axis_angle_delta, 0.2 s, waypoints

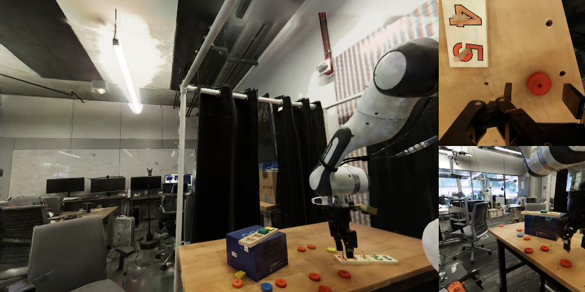R 418 -193 72, -1 0 -100, -87 48 1, 56. Camera -57 508 389, 90 -40 15, -40 -92 -5

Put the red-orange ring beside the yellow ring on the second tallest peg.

position: -0.5 1.2 -0.7; rotation: -0.70 -0.69 -0.19 0.4; gripper: 5.7
